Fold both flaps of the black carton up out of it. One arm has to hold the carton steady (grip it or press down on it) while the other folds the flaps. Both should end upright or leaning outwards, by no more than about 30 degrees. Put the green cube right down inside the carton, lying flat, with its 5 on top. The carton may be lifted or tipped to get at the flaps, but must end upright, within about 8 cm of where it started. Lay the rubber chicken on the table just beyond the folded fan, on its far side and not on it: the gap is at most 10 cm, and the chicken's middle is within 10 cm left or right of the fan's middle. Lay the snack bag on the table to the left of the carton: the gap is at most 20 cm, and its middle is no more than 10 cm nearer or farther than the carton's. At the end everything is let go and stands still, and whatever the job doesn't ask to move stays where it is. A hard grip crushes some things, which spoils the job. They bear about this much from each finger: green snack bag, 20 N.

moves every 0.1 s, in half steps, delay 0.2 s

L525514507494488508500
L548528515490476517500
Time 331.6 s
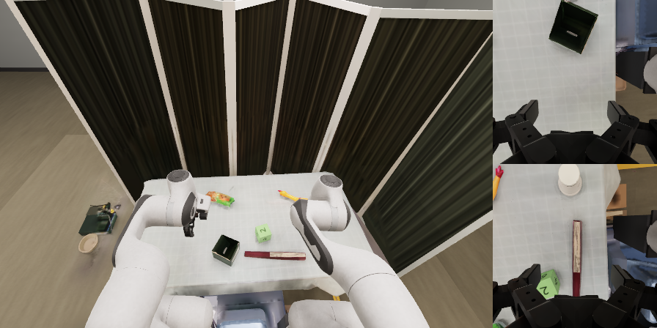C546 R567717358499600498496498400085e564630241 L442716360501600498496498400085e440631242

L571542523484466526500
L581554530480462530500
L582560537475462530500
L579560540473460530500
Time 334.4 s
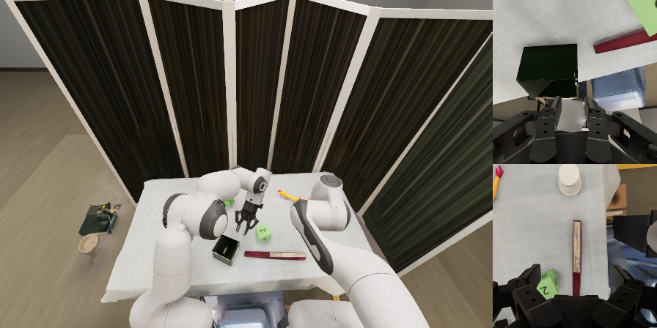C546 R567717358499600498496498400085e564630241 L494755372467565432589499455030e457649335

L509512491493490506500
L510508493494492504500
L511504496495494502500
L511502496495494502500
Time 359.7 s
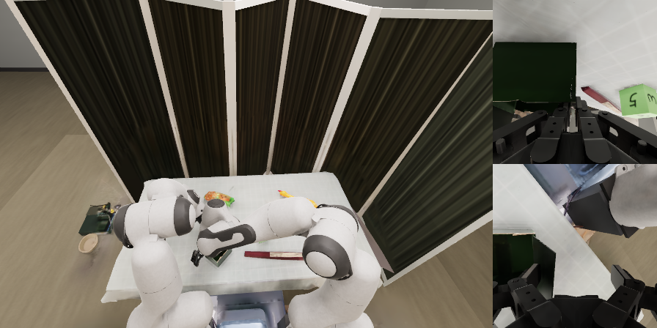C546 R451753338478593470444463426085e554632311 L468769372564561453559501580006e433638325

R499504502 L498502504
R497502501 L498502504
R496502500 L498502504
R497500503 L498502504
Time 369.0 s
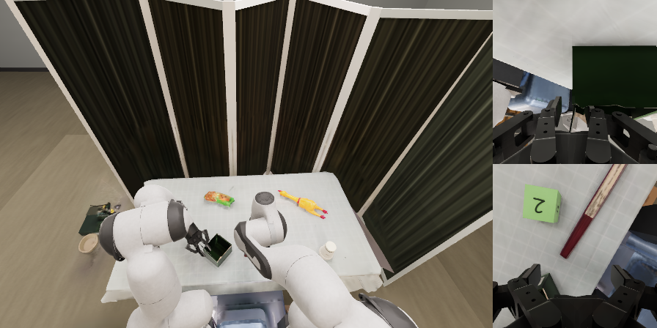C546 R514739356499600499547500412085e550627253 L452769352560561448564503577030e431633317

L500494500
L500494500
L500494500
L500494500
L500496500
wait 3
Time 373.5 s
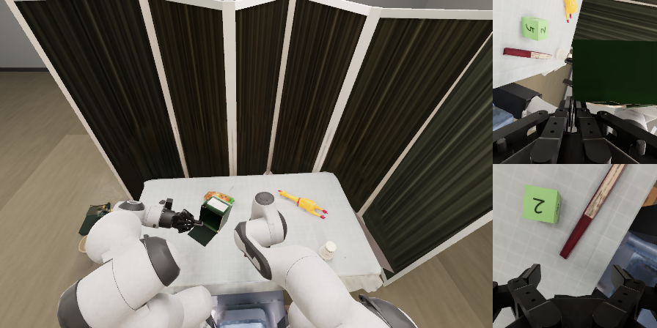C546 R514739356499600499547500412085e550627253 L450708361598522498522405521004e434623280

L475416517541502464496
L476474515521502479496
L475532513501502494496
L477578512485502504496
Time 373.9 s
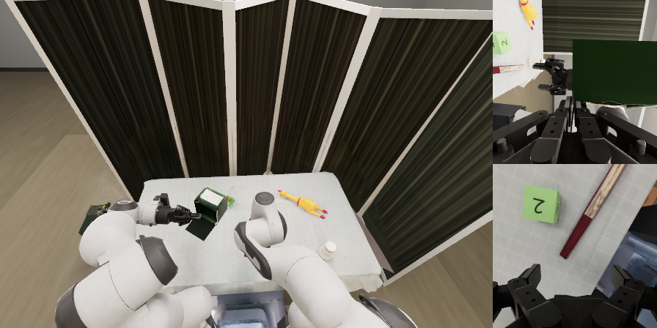C546 R514739356499600499547500412085e550627253 L450697362600508501508400502004e434623280

L480582511483502508496
L482594505496504500496
L487602499508506493496
L489612495516508485496
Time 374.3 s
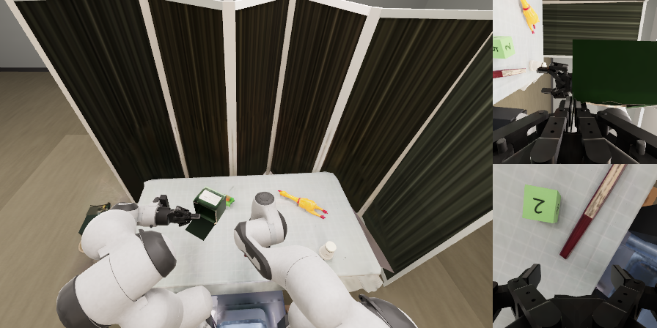C546 R514739356499600499547500412085e550627253 L448704364600508504507400504004e431624286

L489600495513506486496
L488522497518506480496
L487440501528506473496
L482372505512504488496
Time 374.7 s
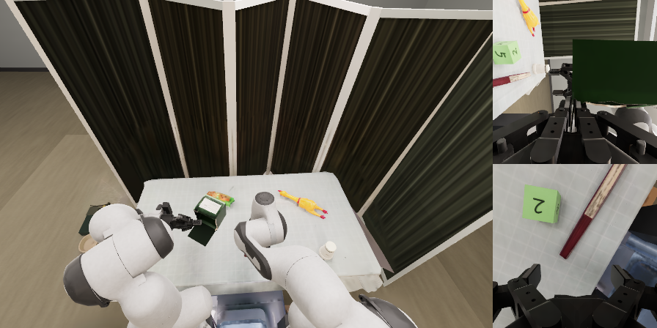C546 R514739356499600499547500412085e550627253 L449717363600501503501400494004e427625295

L477340507491502505496
L479404503479500517496
L482474496475500522496
L485544493476498520496
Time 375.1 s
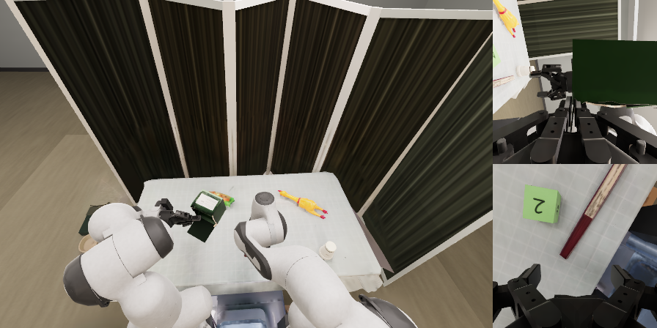C546 R514739356499600500547500412085e550627253 L449703364600495500495401490004e428625294

L489576491476500515496
L490598489488504501496
L492604490501506492496
L489614491513508486496
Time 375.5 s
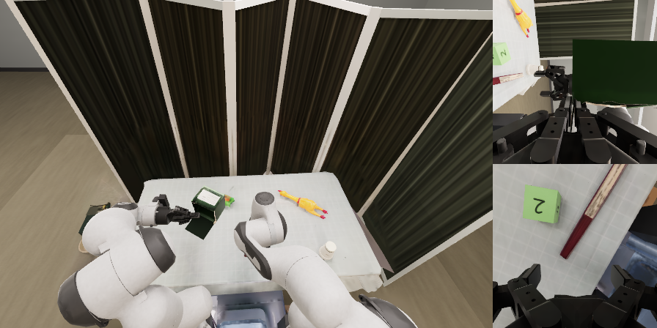C546 R514739356499600500547500412085e550627253 L448702365600504504504400498004e430624287

L487602494511508485496
L486524496518506480496
L485442500528506473496
L482374505512506488496
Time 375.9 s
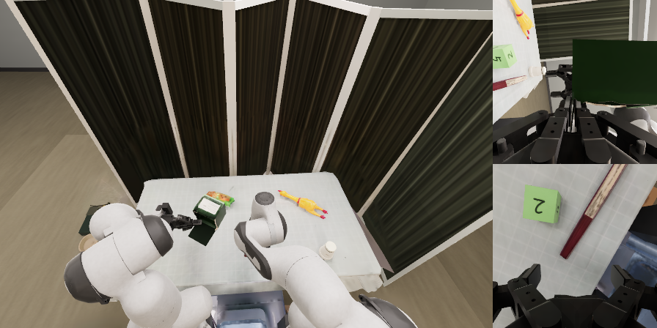C546 R514739356499600500547500412085e550627253 L449716363600497503498401490004e427626296

L477342507491504505496
L479376503485502513496
L484414497488500512496
L487456494493498506496
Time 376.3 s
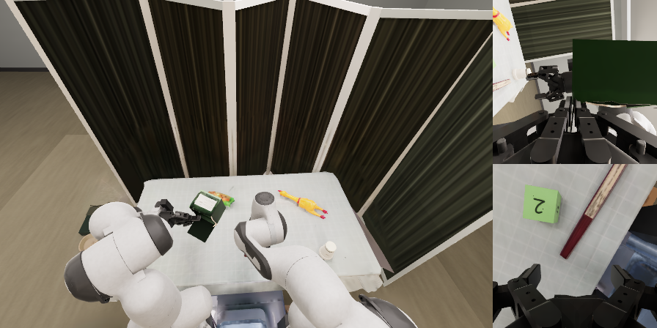C546 R514739356499600500547500412085e550627253 L448700364600493500493401487004e428625294

L487490494493498501496
L488508497492498499496
L487512499490500498496
L488510501492500499496
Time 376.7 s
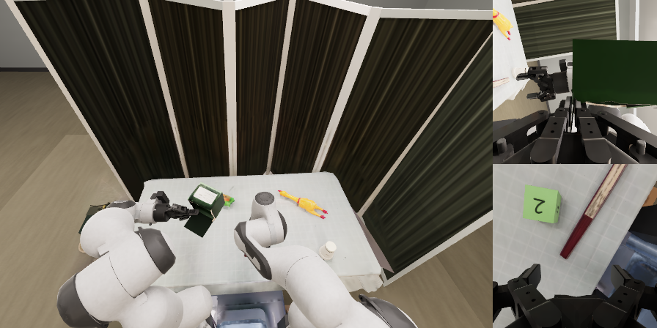C546 R514739356499600500547500412085e550627253 L448693363600496500496401486004e431624285

L488508501
L492504503
L495500502
L496498500
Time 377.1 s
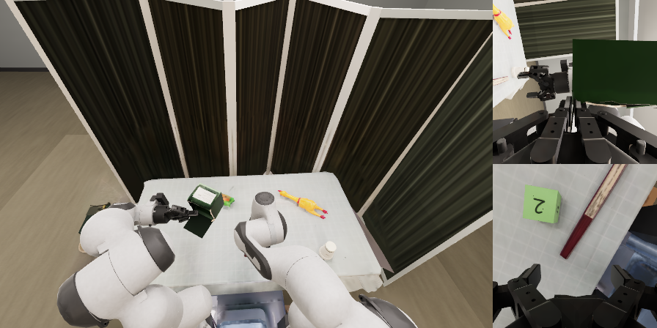C546 R514739356499600500547500412085e550627253 L447695363600495502495401490004e431624286

L496496500
L498526499495502506496
L499558497489502510496
L499588497483502514496
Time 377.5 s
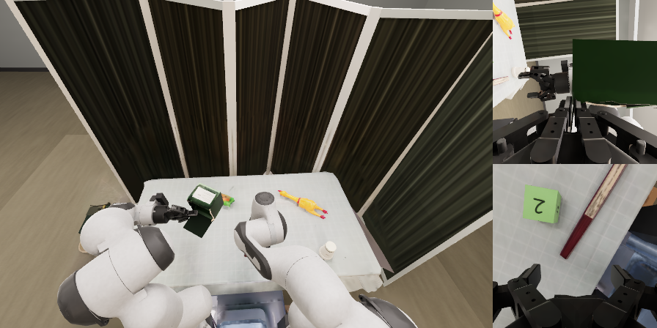C546 R514739356499600500547500412085e550627253 L447695364600496502496401490004e430624287

L503584499483502514496
L505588498497502503496
L511592496510502493496
L511602494522504486496
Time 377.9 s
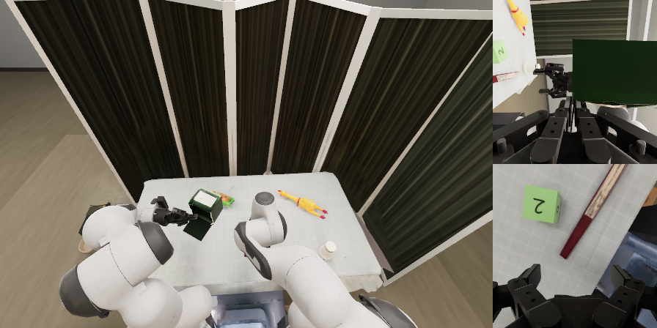C546 R514739356499600500547500412085e550627253 L445705364600501502501400498004e428625293

L511592494521504488496
L511516496529504480496
L509432500538504475496
L505366504520502489496
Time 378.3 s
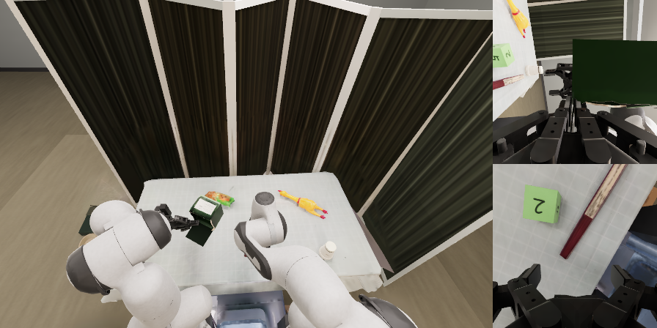C546 R514739356499600500547500412085e550627253 L446716363600494502495401491004e424628301

L503334508500500509496
L506400505488496521496
L510468498485494524496
L512538492484494521496
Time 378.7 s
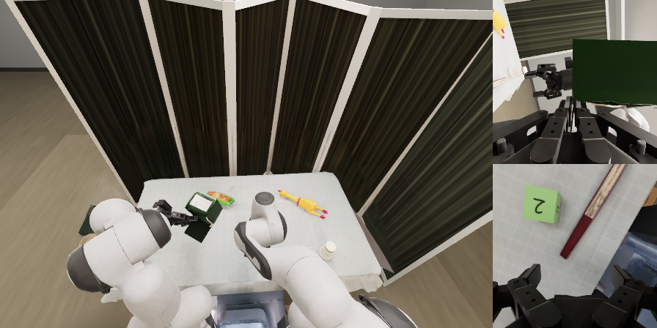C546 R514739356499600500547500412085e550627253 L445701364599490497489401487004e425627299

L514568489484494515496
L515590487497498501496
L516598490510500492496
L513608491520500485496
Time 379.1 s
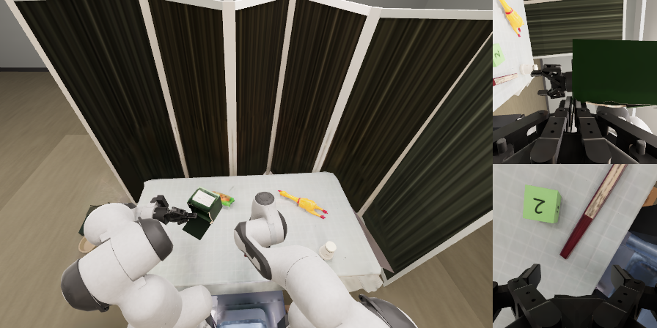C546 R514739356499600500547500412085e550627253 L445704364600498501498400494004e426626295

L512596492520502485496
L511516494527502479496
L508432497536502474496
L503364503520502489496
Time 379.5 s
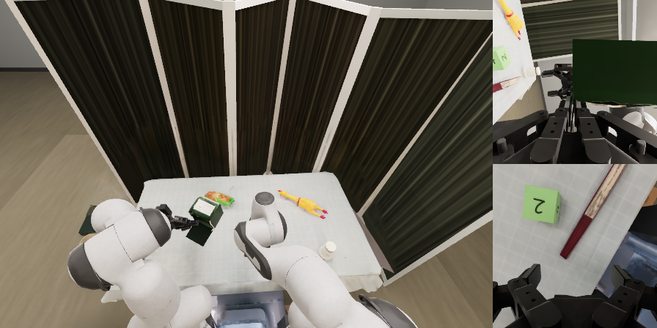C546 R514739356499600500547500412085e550627253 L446717363599490501490402485004e423629303

L503332508501498507496
L505398504488496521496
L511468496485494524496
L514538493484494521496
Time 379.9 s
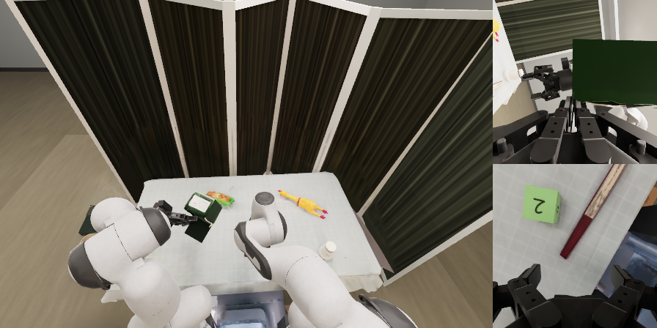C546 R514739356499600500547500412085e550627253 L445701364599486497486403483004e424628301

L516568490484494515496
L517590488497498501496
L517598488510500492496
L513608491522500486496
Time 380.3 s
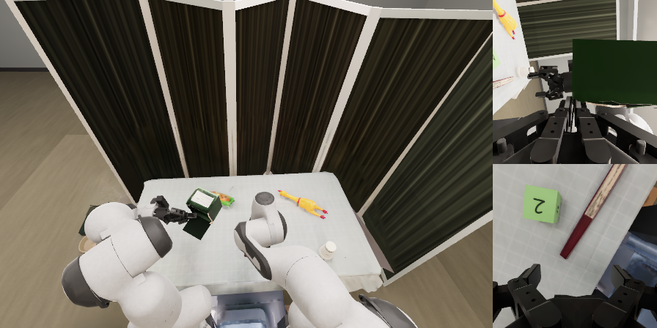C546 R514739356499600500547500412085e550627253 L445703365600494501495401489004e426626296

L512596492520502485496
L510516493527502479496
L506432496536502474496
L504366502520502489496
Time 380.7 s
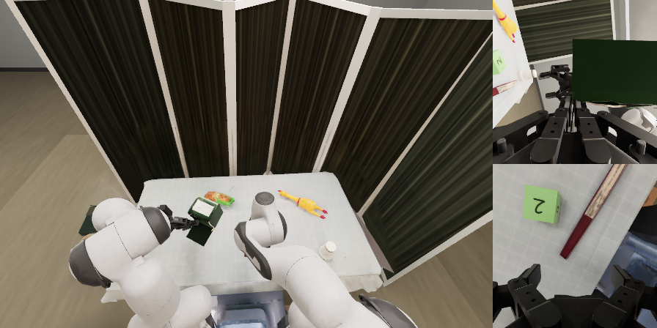C546 R514739356499600500547500412085e550627253 L446716363599488501488402482004e422629305

L501334507500500509496
L506398505488498521496
L510468498485496524496
L513538495483494523496
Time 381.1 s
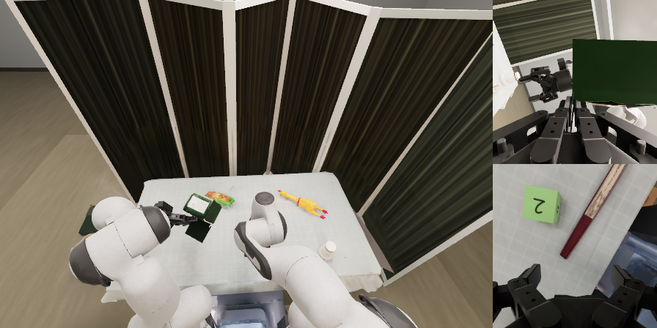C546 R514739356499600500547500412085e550627253 L445701364598482497482404479004e423629303

L515568491484494515496
L517590488497496501496
L515596487510498492496
L514606489522500486496
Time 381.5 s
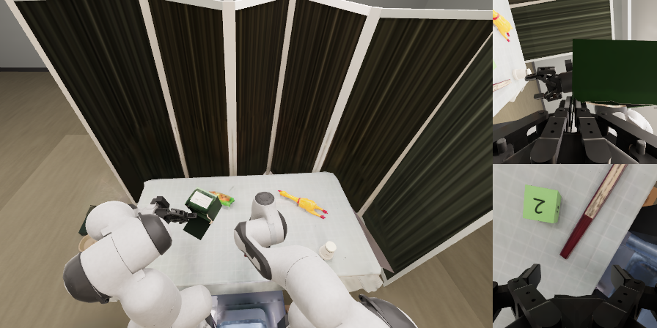C546 R514739356499600500547500412085e550627253 L445704365600491500491401485004e425627299

L510594492520502485496
L510516493527502479496
L506434496536504474496
L502366501520502489496
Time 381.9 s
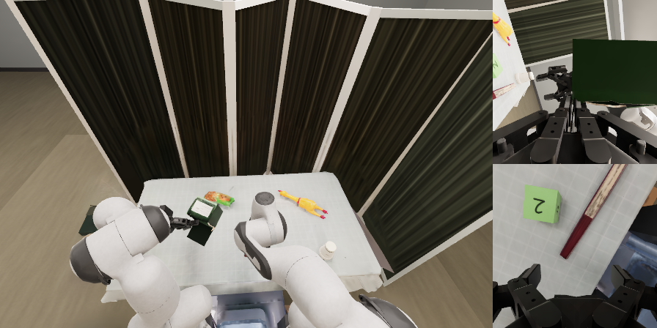C546 R514739356499600500547500412085e550627253 L446716363599484501485404478004e421630306

L500334504500500509496
L505400504488496521496
L511468496485496524496
L514538493483492523496
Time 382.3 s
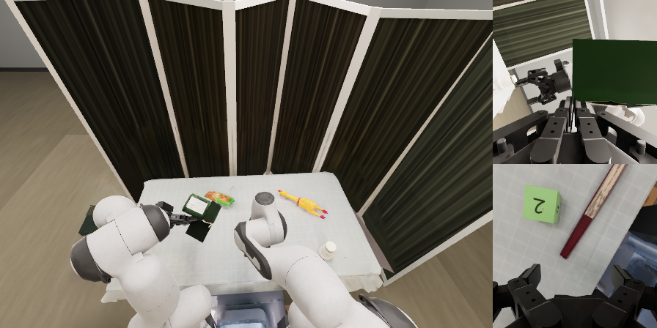C546 R514739356499600500547500412085e550627253 L445703364597478496477406474004e421630306

L516568490484494515496
L516588485497496501496
L515594487510498492496
L511606490522500486496
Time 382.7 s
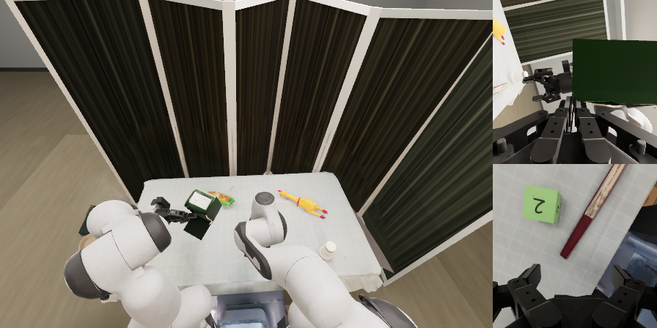C546 R514739356499600500547500412085e550627253 L445704365599488500488403481004e424628300

L510594492520500485496
L509516495527502479496
L505434498536504474496
L502368501520504489496
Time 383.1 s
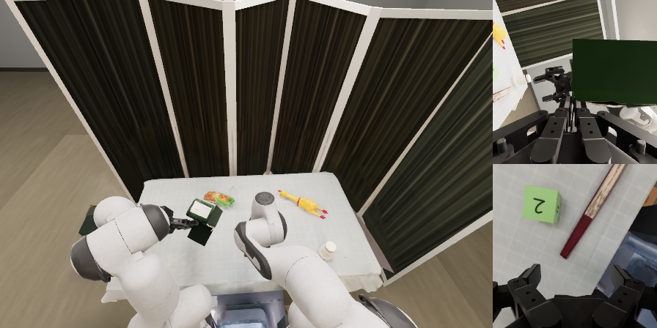C546 R514739356499600500547500412085e550627253 L446715363598481501482405474004e420631308

L502336505500500509496
L505400504488498521496
L511468496484496526496
L514538493483492523496
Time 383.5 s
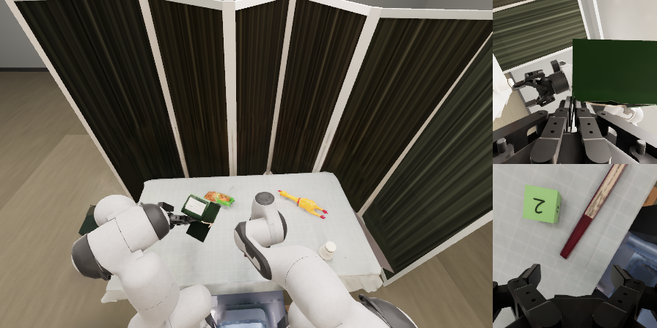C546 R514739356499600500547500412085e550627253 L445703364597474495474408470004e420631308

L516566490484494515496
L516588485497496501496
L513594486510498492496
L509606489520500485496
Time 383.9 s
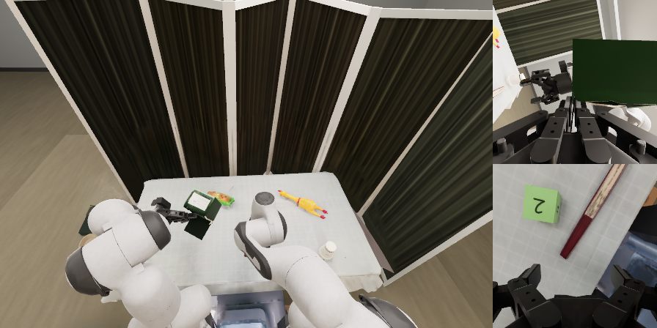C546 R514739356499600500547500412085e550627253 L445704365599485499485404477004e423629302

L508594493520500485496
L507516494527502479496
L505432498538504475496
L502366501522504490496
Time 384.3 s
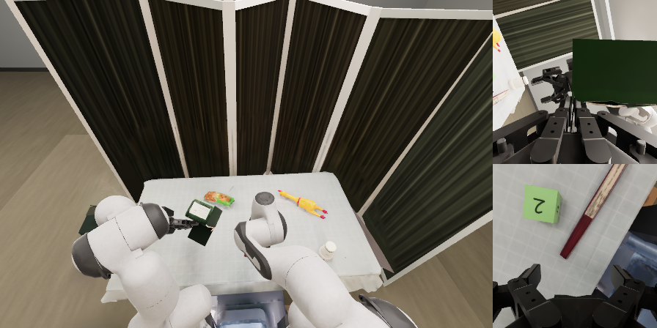C546 R514739356499600500547500412085e550627253 L446715363598478500479407470004e419632310

L503334503500500509496
L505370502495498515496
L510408493498494514496
L513450491501492507496
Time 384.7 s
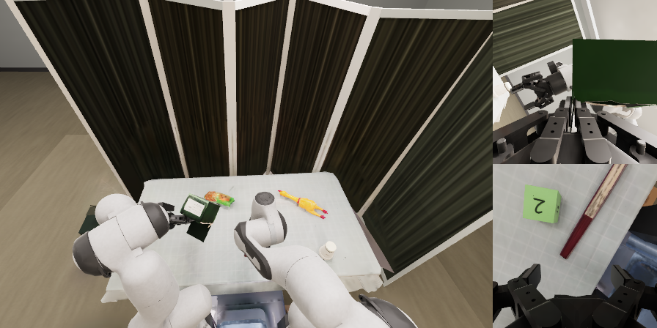C546 R514739356499600500547500412085e550627253 L445703364596471494471411465004e420632309

L516484494499492502496
L517502497496492498496
L516506498497492497496
L513502501499492497496
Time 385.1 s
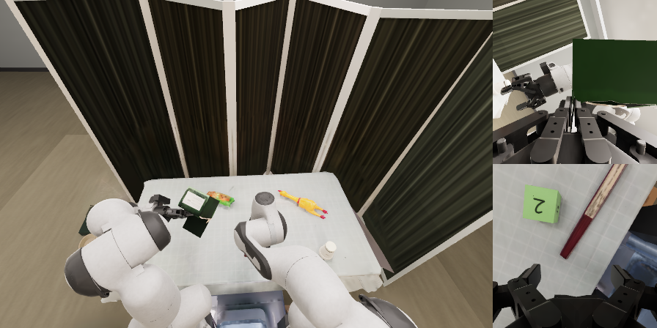C546 R514739356499600500547500412085e550627253 L445694363597477494476409465004e424627299

L508496501
L504494500
L503492499
L503492499
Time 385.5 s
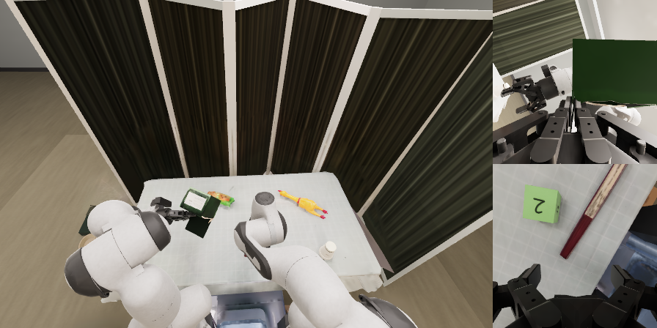C546 R514739356499600500547500412085e550627253 L446695363597474498475409466004e424627299

L503524499497500507496
L502558501488500512496
L501588498480502515496
L501582494482504511496
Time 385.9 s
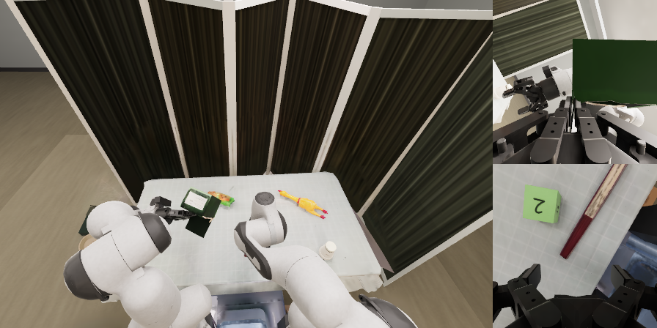C546 R514739356499600500547500412085e550627253 L447696364598478499479408466004e425627298

L499590488494508499496
L496600489507510490496
L495614491518510484496
L494606493518512484496
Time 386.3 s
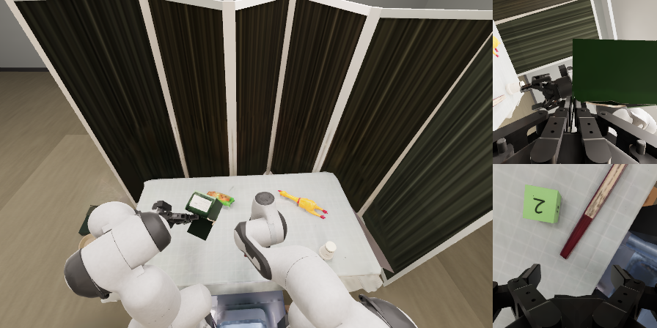C546 R514739356499600500547500412085e550627253 L447705364598481503483406469004e423628302

L493528497526514477496
L488448497535514472496
L486382498517514486496
L485352500498510505496
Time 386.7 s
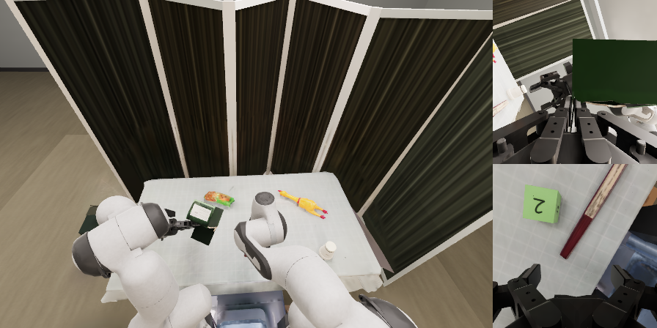C546 R514739356499600500547500412085e550627253 L449712363596471500473413459004e420632309

L487414501484506517496
L492482494479504521496
L495550491478502519496
L498576490480502511496
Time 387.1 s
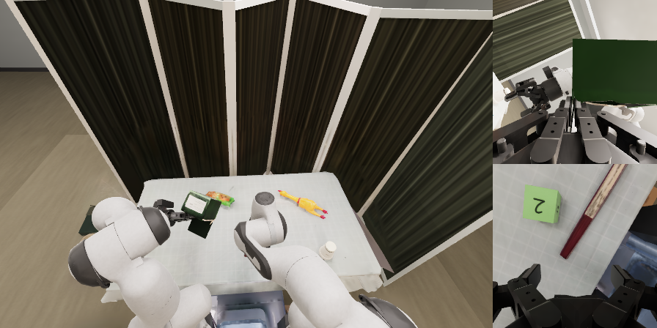C546 R514739356499600500547500412085e550627253 L447697364597475497476411462004e422629303

L497596488492504499496
L495604487506506487496
L492616488519508482496
L491604491519510482496
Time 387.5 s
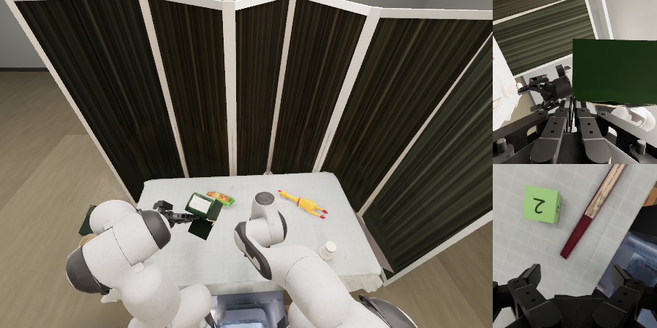C546 R514739356499600500547500412085e550627253 L448704364598479501481408466004e423629302

L489528495526512477496
L486446496535514472496
L482380496517514486496
L483350499498510504496
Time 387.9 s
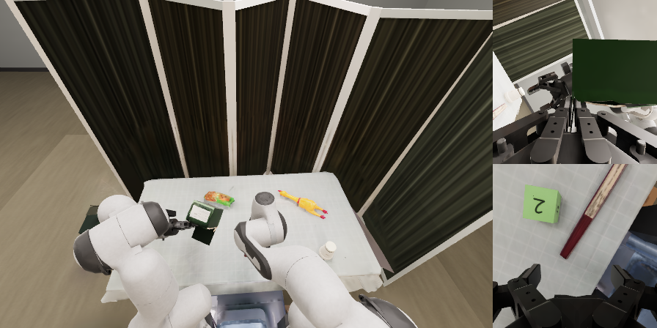C546 R514739356499600500547500412085e550627253 L449713363595470500473414457004e418633311

L485414500484506517496
L490482493479504521496
L495550491478500519496
L498576490480500511496
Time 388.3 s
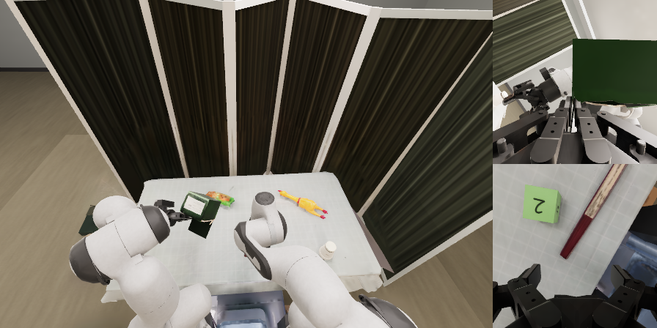C546 R514739356499600500547500412085e550627253 L447697364596472495473413458004e421630305

L498596486493504497496
L495604487506508487496
L492616490517508481496
L490604493517510481496
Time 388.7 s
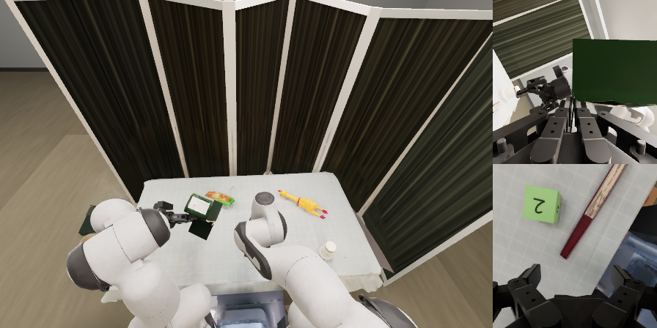C546 R514739356499600500547500412085e550627253 L448705364597476500478411461004e421630305

L489528495526512477496
L485446495535512472496
L482382496520512485496
L481350498498510504496
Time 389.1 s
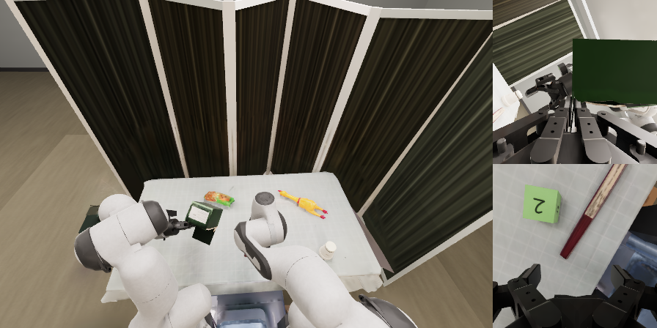C546 R514739356499600500547500412085e550627253 L449712363594465498468418452004e418634312

L485414500484508517496
L490482493479504521496
L495550491478502519496
L498576490480500511496
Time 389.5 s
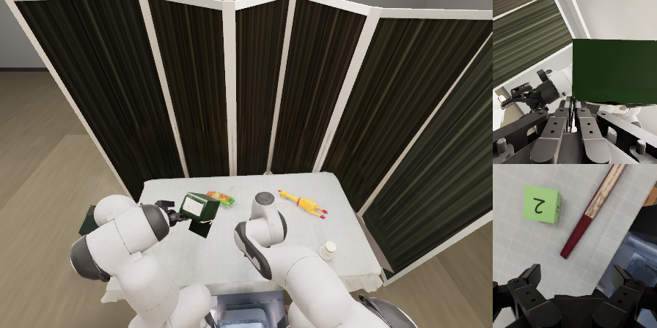C546 R514739356499600500547500412085e550627253 L447697364595469494470416454004e420631307

L499596487493504497496
L495604487506506487496
L492614488517508481496
L491604491517510481496
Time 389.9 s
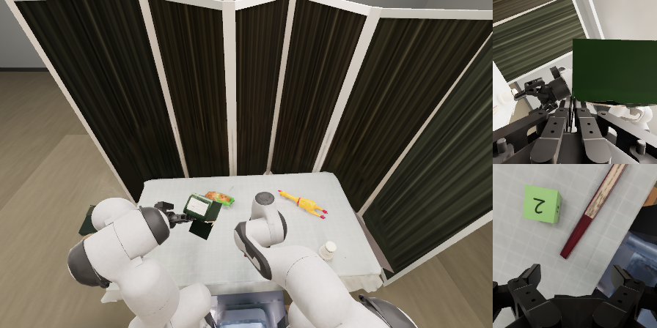C546 R514739356499600500547500412085e550627253 L448705364596473499475413457004e420631307

L489526495526512477496
L484446497536512470496
L482382496520512485496
L481350498498510504496
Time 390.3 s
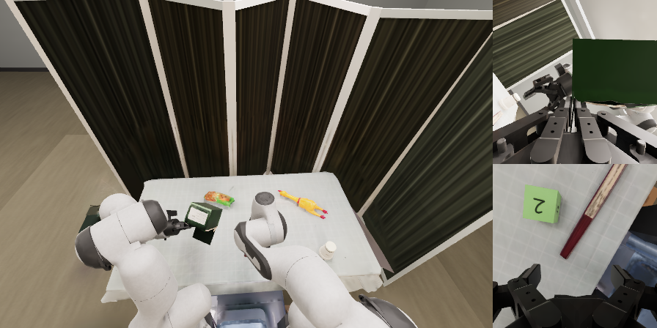C546 R514739356499600500547500412085e550627253 L449712363593462496466421448004e417635314

L485414500485506518496
L490482493479504521496
L496550489478500519496
L498576490480500511496
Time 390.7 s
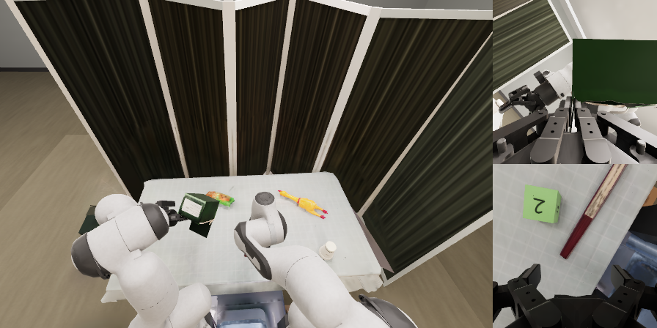C546 R514739356499600500547500412085e550627253 L447697364593465492466420450004e419632309

L499596488493504497496
L495604487506508487496
L492616490518508480496
L490604493517510481496
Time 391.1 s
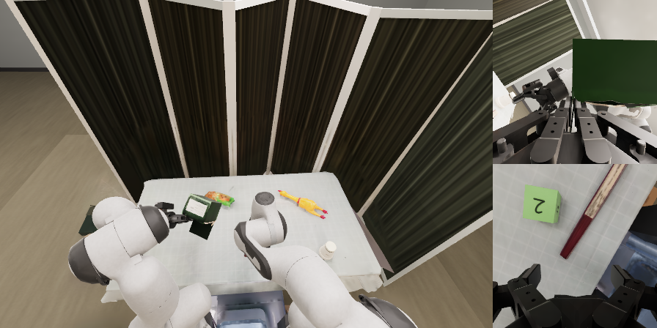C546 R514739356499600500547500412085e550627253 L448705364595470498473416454004e419632309

L488526497527512475496
L484446497536512470496
L482382496520512485496
L482350496498510504496
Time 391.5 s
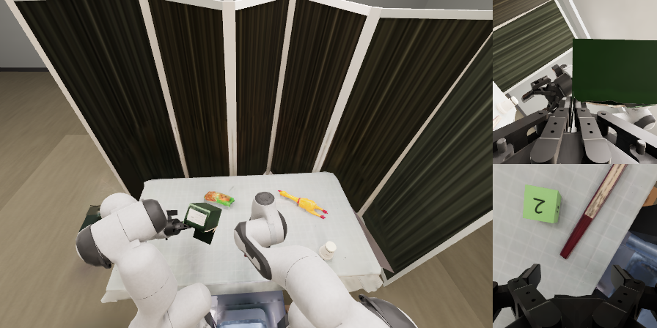C546 R514739356499600500547500412085e550627253 L449712363591460495464425445004e416636315

L486414498484506517496
L491482491479504521496
L496550489478500519496
L498576490480500511496
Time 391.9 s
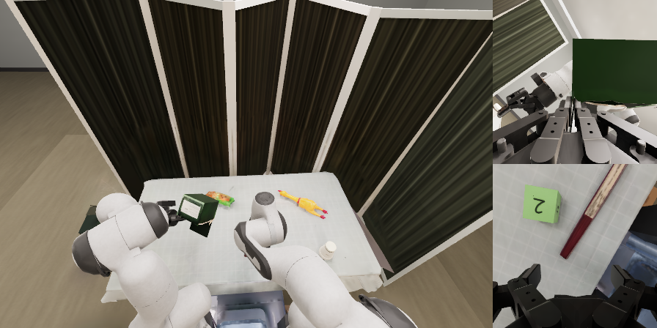C546 R514739356499600500547500412085e550627253 L447696364593464491465423447004e418633310

L497596488493504497496
L495604487506508487496
L492614490518508480496
L490604493518510480496
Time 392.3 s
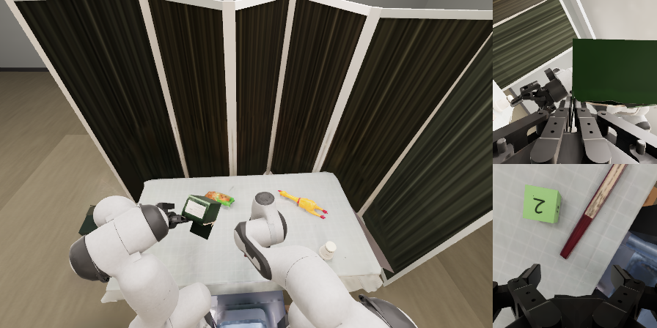C546 R514739356499600500547500412085e550627253 L448705364594467496470419450004e418633310

L486526498527512475496
L483448499536512470496
L482382496520512485496
L482350496498510504496
